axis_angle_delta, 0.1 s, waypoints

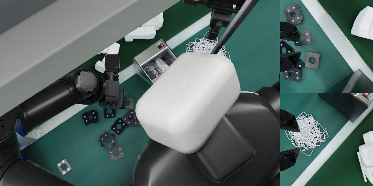R 303 -366 143, 1 0 -100, 67 -75 0, 40. L 290 68 51, 0 0 -100, -60 -80 1, 22. Camera 73 110 1128, 19 -13 -97, -57 -82 0

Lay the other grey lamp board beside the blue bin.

right position: 0.0 0.0 0.0; rotation: -0.31 0.91 -0.28 0.4; gripper: 4.0
left position: 0.4 -1.9 -0.6; rotation: 0.00 0.02 -1.00 4.2; gripper: 2.2
